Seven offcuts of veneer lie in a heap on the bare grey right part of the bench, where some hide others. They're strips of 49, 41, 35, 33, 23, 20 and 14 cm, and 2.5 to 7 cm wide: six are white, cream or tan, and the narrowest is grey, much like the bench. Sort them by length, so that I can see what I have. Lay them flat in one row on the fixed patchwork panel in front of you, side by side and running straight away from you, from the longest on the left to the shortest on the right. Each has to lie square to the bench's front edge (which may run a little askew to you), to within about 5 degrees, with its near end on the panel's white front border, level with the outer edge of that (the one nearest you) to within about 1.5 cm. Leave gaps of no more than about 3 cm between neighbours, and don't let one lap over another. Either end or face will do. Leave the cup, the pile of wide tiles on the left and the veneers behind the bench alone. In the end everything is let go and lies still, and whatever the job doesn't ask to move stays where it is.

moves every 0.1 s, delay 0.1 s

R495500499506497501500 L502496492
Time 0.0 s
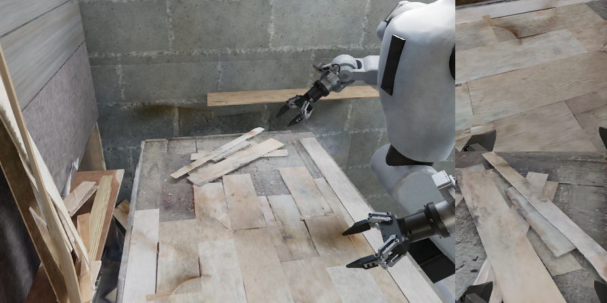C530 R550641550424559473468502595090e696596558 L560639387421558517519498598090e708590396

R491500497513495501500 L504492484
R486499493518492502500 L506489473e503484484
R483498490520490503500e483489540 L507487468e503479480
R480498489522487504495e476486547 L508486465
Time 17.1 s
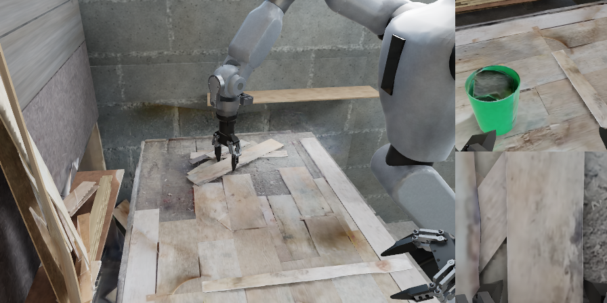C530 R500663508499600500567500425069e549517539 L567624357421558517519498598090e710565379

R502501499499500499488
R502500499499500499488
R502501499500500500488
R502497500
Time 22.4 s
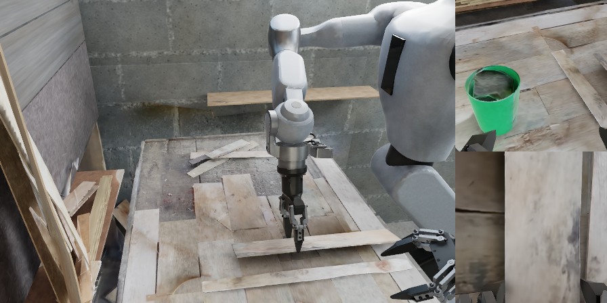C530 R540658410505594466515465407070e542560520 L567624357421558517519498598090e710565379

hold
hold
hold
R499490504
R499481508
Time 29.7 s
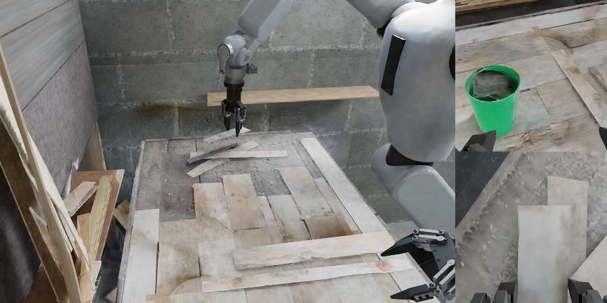C530 R506648541499600499571500429045e561501551 L567624357421558517519498598090e710565379

hold
hold
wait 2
R507500494
R514500487
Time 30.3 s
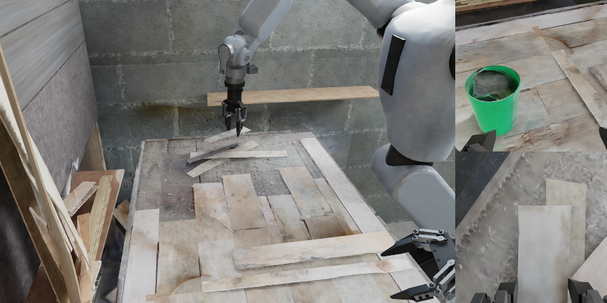C530 R507648541499600500571500429045e562500551 L567624357421558517519498598090e710565379

R528500473500503499490
R538500462500505499490
R549500454499507499490
R554500451499509499490
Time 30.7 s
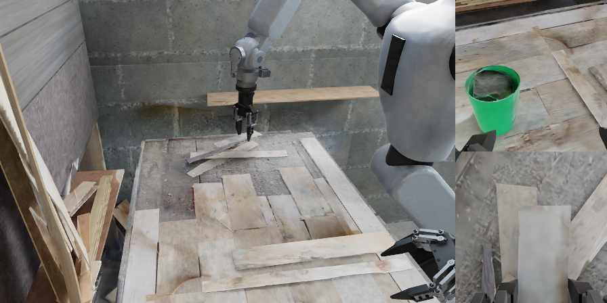C530 R518648530500600500565500424045e563497548 L567624357421558517519498598090e710565379

R556500450500511499490
R556500450500512499490
R556499451500512499490e498502500
R556499451500512499490e493509506
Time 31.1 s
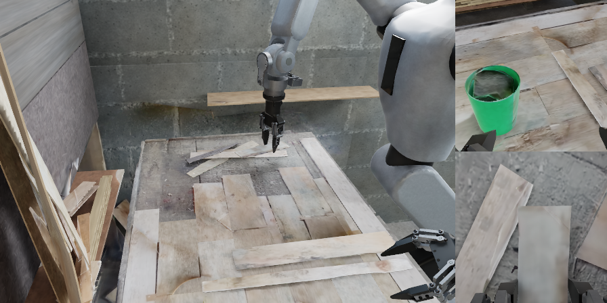C530 R539648511500600500550500413045e565492540 L567624357421558517519498598090e710565379

R557500447499513499490
R557501449500512499490
R556501451500511499490e478525490
R556502452500510499490e472537496
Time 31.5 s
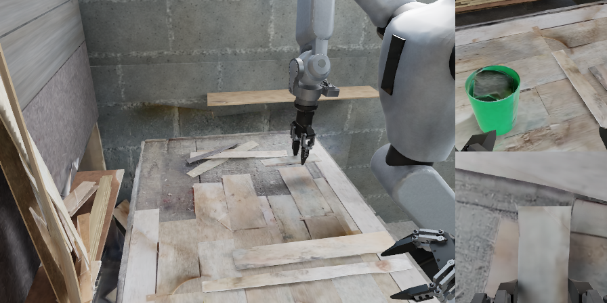C530 R560648492499600501531501405045e561495535 L567624357421558517519498598090e710565379

R554508453498509498490
R548513458499506498490
R532521474500504499490e473550483
R518527484500502499490e474558498
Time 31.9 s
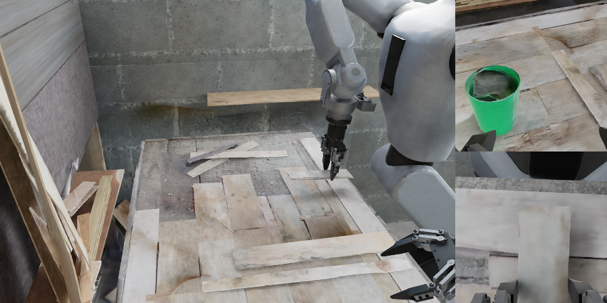C530 R578652476499600500519501402045e552509528 L567624357421558517519498598090e710565379

R511523492499503498490
R504516496
R501508499e494519507
R501503500e496515509
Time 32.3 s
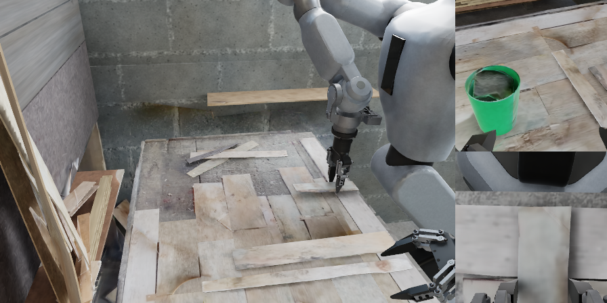C530 R581659473500600500517500401045e546523527 L567624357421558517519498598090e710565379

R502500498
hold
hold
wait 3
R499500500500500500514
